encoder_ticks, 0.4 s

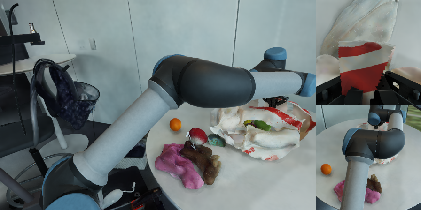R joints -173 -32 43 -121 -88 -4, 898 247 120, 32 7 -94, 19 -98 -1, 1. Camera 106 -241 546, 32 84 -44, 92 -39 -9
76,1689,2540,675,1043,2001,1

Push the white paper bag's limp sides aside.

68,1569,2760,604,1068,1902,0
